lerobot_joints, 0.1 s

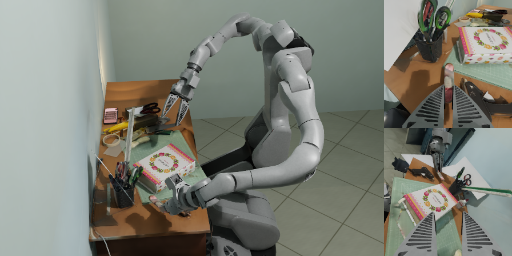R joints -100 -84 4 -145 27 -22 25, 435 -47 202, 46 67 -58, 82 -7 57, 62. L joints 95 66 -5 -94 -28 21 -60, 490 331 53, 39 -58 -71, -83 -56 1, 17. Camera 510 1569 1261, -9 -82 -56, -99 10 0
{"right_j1.pos": -100.2, "right_j2.pos": -84.4, "right_j3.pos": 3.6, "right_j4.pos": -145.2, "right_j5.pos": 26.6, "right_j6.pos": -22.2, "right_j7.pos": 24.9, "right_grip.pos": 52, "left_j1.pos": 95.5, "left_j2.pos": 66.2, "left_j3.pos": -4.6, "left_j4.pos": -94.0, "left_j5.pos": -28.2, "left_j6.pos": 20.7, "left_j7.pos": -59.6, "left_grip.pos": 14}

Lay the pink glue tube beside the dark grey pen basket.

{"right_j1.pos": -100.2, "right_j2.pos": -84.4, "right_j3.pos": 3.6, "right_j4.pos": -145.2, "right_j5.pos": 26.6, "right_j6.pos": -22.2, "right_j7.pos": 24.9, "right_grip.pos": 52, "left_j1.pos": 92.9, "left_j2.pos": 64.6, "left_j3.pos": -1.6, "left_j4.pos": -91.2, "left_j5.pos": -26.6, "left_j6.pos": 18.5, "left_j7.pos": -59.3, "left_grip.pos": 0}
